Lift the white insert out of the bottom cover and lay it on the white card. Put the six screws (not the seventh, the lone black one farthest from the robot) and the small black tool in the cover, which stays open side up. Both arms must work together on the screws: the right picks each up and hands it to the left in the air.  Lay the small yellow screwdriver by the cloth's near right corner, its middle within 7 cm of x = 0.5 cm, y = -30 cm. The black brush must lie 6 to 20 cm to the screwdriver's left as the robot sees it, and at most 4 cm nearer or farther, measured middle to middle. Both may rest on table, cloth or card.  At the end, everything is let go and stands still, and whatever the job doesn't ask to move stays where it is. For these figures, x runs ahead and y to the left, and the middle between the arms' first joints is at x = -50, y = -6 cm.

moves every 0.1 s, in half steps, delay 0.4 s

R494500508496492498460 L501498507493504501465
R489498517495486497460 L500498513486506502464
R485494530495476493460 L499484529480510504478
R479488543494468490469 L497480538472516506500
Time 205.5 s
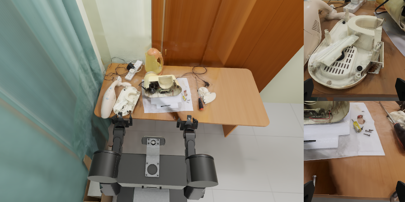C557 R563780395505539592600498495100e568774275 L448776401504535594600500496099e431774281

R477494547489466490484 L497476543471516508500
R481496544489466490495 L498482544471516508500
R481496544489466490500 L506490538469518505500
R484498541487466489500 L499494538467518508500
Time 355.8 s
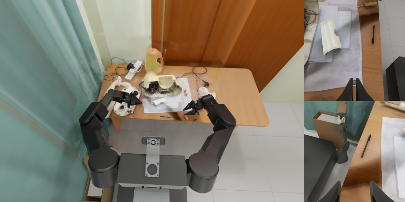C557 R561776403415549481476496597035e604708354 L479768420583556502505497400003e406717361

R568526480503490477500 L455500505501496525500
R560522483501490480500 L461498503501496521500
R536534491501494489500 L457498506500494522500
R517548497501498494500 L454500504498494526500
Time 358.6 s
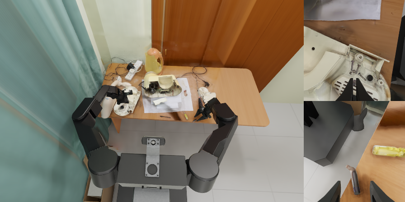C557 R584790397435571472462501592035e602703356 L455773425547588507514500401003e400706361

R496522500499492497493 L502542496
R500528496498498499493 L508552493
R506530492498500499495 L514554489
R510532485 L523538489
R505524485 L521530493
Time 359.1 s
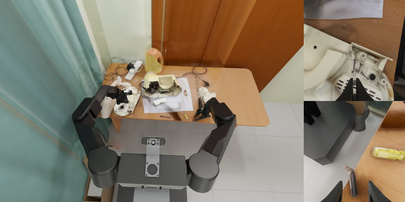C557 R583790398436571470457499590030e600704357 L453775426546588509514502401003e400706361

R504516488 L516528495
R502514487 L518532491
R502514487 L521532490
R502514487 L521530490
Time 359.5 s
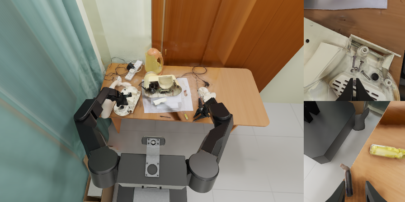C557 R583792399436571470457498590024e597706359 L452781425546588508514502401003e402709361

R502512487 L520530492
R501508494 L518530491
Re493496505 L518524491
Re493496505 L520518492
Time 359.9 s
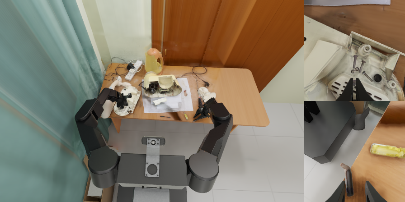C557 R583793398436571470457499590024e597706359 L452784426546588508514502401003e403710362

L520514492
R503496504 L520512492
R503496504 L520512492
R503498504 L520512492
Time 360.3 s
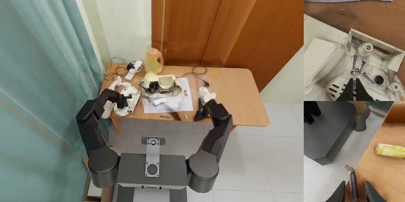C557 R583795397436570469457500590024e596707359 L452787425546588508515501401003e404711362

R503498504 L517510493
L507506495
hold
hold
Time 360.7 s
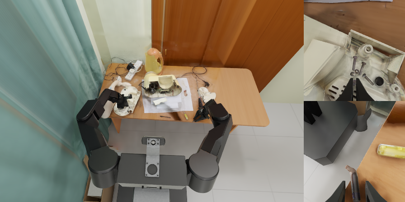C557 R583795396436570468456501590024e596707359 L453787425546588508514501401003e404711362

hold
R502498501500502500495 L502500501500500500519
R502498501500502500495 L502500501500500500519
R502498501500500500493 L502500501500500500513
R498498499500500500493
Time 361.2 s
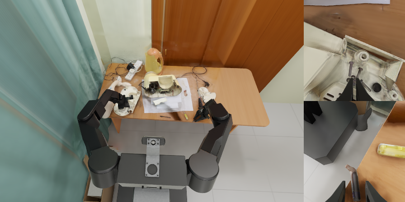C557 R583795396436570468456501590024e596707359 L454788424547588507513500401003e405712362

R498498499499500502493
R496498500499500502494
R498500499500500500495
R500500500500500500495
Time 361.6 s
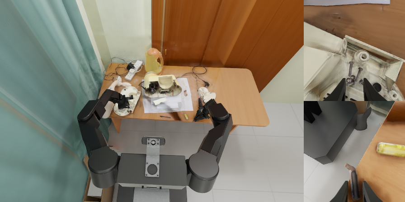C557 R583795397437571469457501590016e596707359 L454788424547588507513500401021e405712362

R497500501500500500495
R498500499500500500495
R498494499500500500506 L500480500500500500495
R500488500 L500462500500500500495
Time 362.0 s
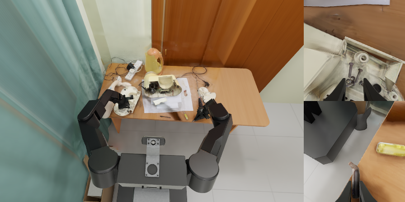C557 R583795397437571469457501590010e596707359 L455788424547588507513500401021e405712363

R500470500 L499428502502500496493
R502454501 L495400506504500497493
R490430506501502507500 L501392512509502487517
R476420508502504510500 L523402507509504473521
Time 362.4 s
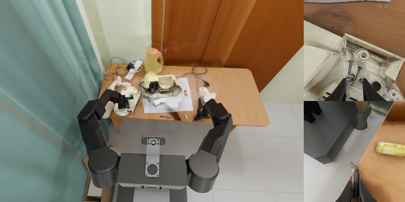C557 R583794397437571469457501590010e596706359 L454788424545589506514499401018e405711362

R449440513501506516500 L537442494505504471514
R429460516499508524500 L530470493506504474500
R429480514497508521500 L524484492503504475500
R422486513497508521500 L519496489500504478500
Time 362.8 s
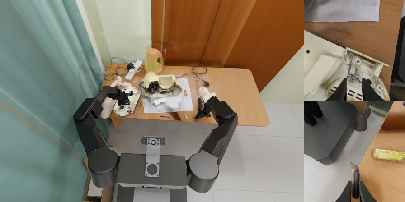C557 R583786397436571470459502591010e601700358 L457774424551586505513498401024e401708361

R415490509495508524500 L526492493501502476500
R421494506494508522500 L529492496503500477500
R420496508494508522500 L535494493503504477500
R419490511495510524500 L539494493502506474500
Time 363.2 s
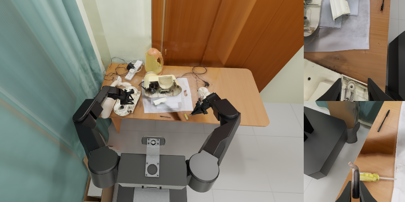C557 R573776401426562475466497594010e603696357 L465768422567574505509498400031e400709360

R421494510494510522500 L538492496502504474500
R424494509494510522500 L533492496501502476500
R421492510495510524500 L529494494501502476500
R426494510496510522500 L529494496501502476500
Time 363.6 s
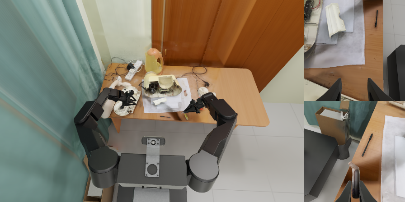C557 R558773404416550480474495596010e600699358 L471767421578562504506498400031e401713359

R426494510494512522500 L534492494501502476500
R428492511493512523500 L536492495502502474500
R430492510494510522500 L534494494501504476500
R426494510494512522500 L531496495499502475500
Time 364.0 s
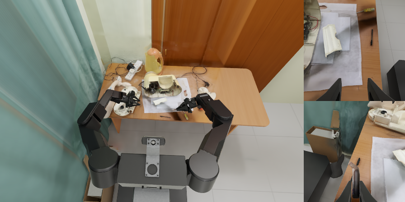C557 R544770407408536485482494598010e598704359 L478766419588547502503498400031e404717359

R425492512495512524500 L533492496501502476500
R428494509494510522500 L531496495500502478500
R426494510494510522500 L534494494501502476500
R427492513496512522500 L538494496502502474500
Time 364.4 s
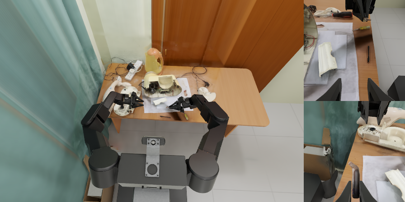C557 R530767410403522492491496600010e594709359 L486765418595531499500499400031e408721360

R432496511495512520500 L537498494500504478500
R457502501494506513500 L521502497499502488500
R484506497497502505500 L524504496500502496500
R500506500 L526502497501500494500
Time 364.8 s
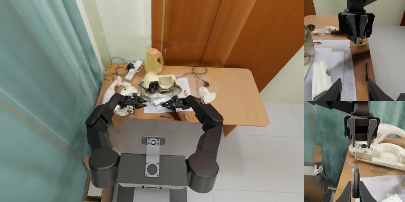C557 R516763414400507500500497600010e590715360 L492763416599513497497500400031e413724361

R503506499 L537504494499502493500
R501506498 L533504492498502495500
R501506498 L522504495
R501508498 L513502497
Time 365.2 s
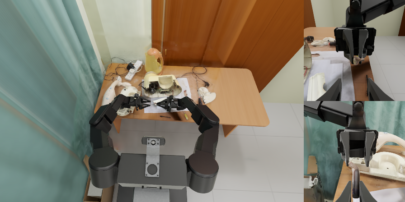C557 R509762415400501503503499600010e586719360 L498762416600503496496500400031e417726362

R501506498 L514498498
L519494498
L521492499
L518492500
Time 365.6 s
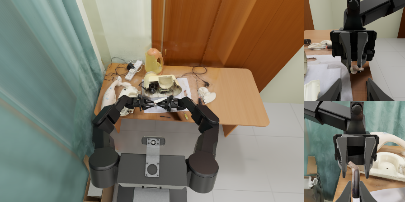C557 R509762415400501503503499600010e586719360 L504763415600502495495500400031e421728363

L511492501
L504494502
L501494503
L501494503
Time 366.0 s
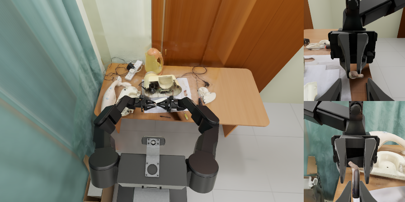C557 R509763415400500504504500600010e586719360 L507764414600502495495500400031e423729363

L501494503
L499494502
L499494502
hold
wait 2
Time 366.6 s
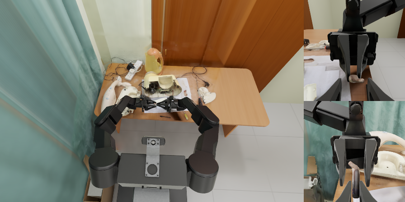C557 R509763415400500504504500600010e586720360 L508764414600502495495500400031e423729363

hold
L500500500500500500495
L500500500500500500495
L500500500500500500490
L500500500500500500490
L500500500500500500490
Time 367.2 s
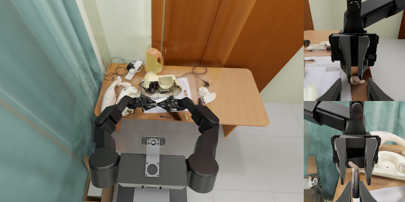C557 R509763415400500504504500600010e586720360 L508763415600501495495500400030e423729363

L500500500500500500491
L499500502501500498493
L499500502500500500494
L500500500500502500495
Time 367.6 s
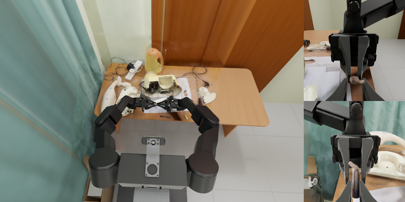C557 R509763415400500504504499600010e586720360 L508763415600501495495500400016e423729363

L500500500502500501495
L502502501502500501505
hold
hold
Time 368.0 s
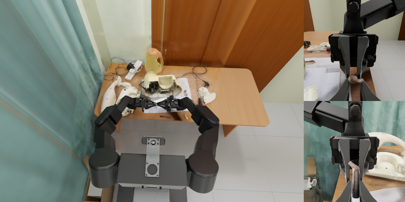C557 R509763415400500505505499600010e586720360 L508763415600500496496500400012e423729363

hold
L500500500500500500514
L500500500500500500512
L501500498500500500508
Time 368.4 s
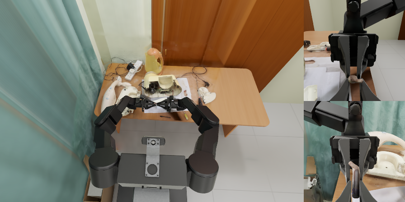C557 R509763415400500505505499600010e586720360 L508763415600500496496500400012e423729363

hold
hold
hold
L500496500
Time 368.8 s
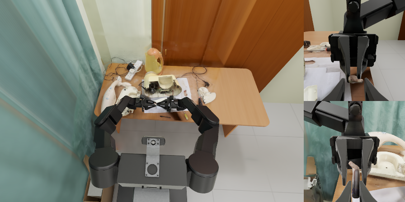C557 R509763415400500505505499600010e586720360 L508763415600500496496500400023e423729363

L500494500
L501488498
L498486499
L497488501
L497492501
L497494501500500500495
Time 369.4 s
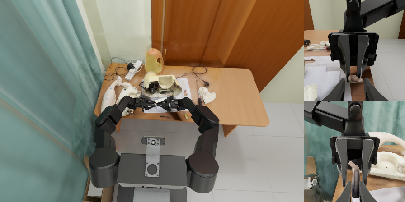C557 R509763415400500504504499600010e586720360 L508763415600501496496500400023e423729363

L496494500501500498495
L495492502501500498490
L495496502500500500491
L495498502500500500492
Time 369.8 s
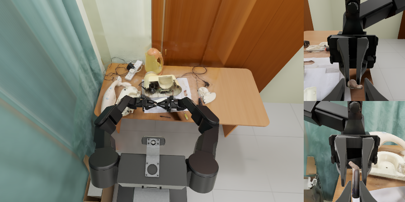C557 R509763415400500504504499600010e586720360 L509763414600501495495500400022e423729363

L496498500500500500493
L497500501500500500495
L497498501500500500495
L497500501500500500505
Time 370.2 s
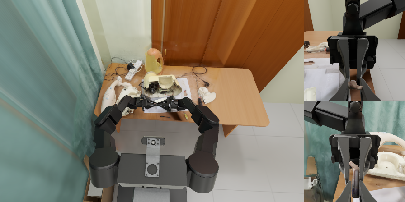C557 R509763415400500504504500600010e586720360 L509762414600501495495500400013e423729363

hold
hold
hold
hold
